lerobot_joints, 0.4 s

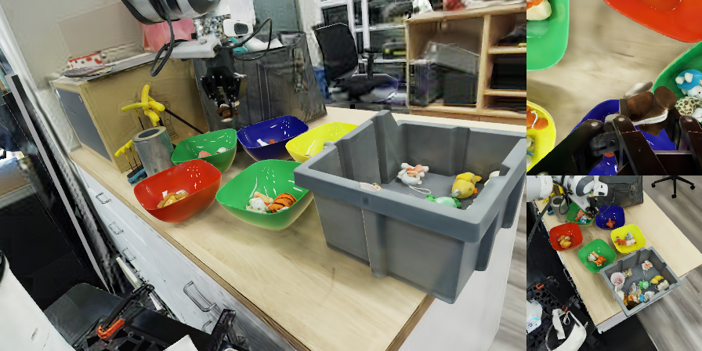R joints 3 23 5 -102 3 122 13, 626 102 198, -7 7 -100, 13 99 6, 35. Camera -26 -396 425, 73 50 -46, 45 -87 -21
{"j1.pos": 3.5, "j2.pos": 22.8, "j3.pos": 4.8, "j4.pos": -102.0, "j5.pos": 2.5, "j6.pos": 122.1, "j7.pos": 12.7, "grip.pos": 39}

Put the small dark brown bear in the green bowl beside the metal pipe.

{"j1.pos": 12.8, "j2.pos": 39.4, "j3.pos": 7.1, "j4.pos": -82.0, "j5.pos": -5.1, "j6.pos": 121.2, "j7.pos": 13.5, "grip.pos": 0}
